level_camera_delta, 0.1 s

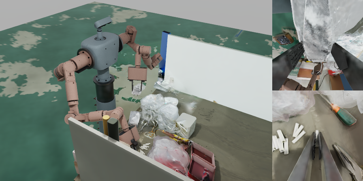R -5 1278 1102, 33 88 -34, -72 0 -69, 5. L 5 1080 1587, -4 95 -31, 99 0 -12, 60. Camera 1294, 0 56 83, 100 0 0

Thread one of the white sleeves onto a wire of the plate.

R500488501500499500495 L500500500500500500460
